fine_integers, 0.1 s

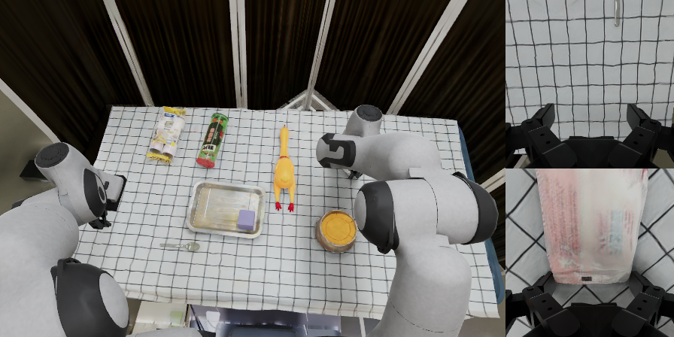R 615 -260 6, 0 1 -100, -73 -68 0, 85. L 376 464 150, 0 0 -100, -100 8 0, 85. Camera 50 30 1077, 46 2 -89, 4 -100 -1
61506,-25996,650,-28763,12550,81,8499,37645,46416,15013,21257,-23097,19,8488

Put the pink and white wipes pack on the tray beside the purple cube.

61403,-25992,331,-28788,12554,89,8329,37629,46413,15031,21255,-23094,17,8478
